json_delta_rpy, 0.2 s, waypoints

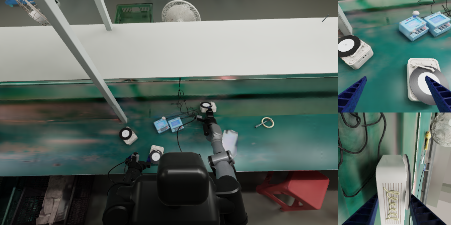R 633 -308 51, 87 0 -50, 50 0 87, 49. L 251 214 144, 82 -14 -55, -17 -98 -1, 103. Camera 45 6 1254, 43 1 -90, -2 -100 -2

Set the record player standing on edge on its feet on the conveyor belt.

{"right": {"position": {"x": -2.2, "y": 0.5, "z": -0.8}, "rotation": {"roll": 0.1, "pitch": 0.0, "yaw": 0.0}, "grip": 0.63}}
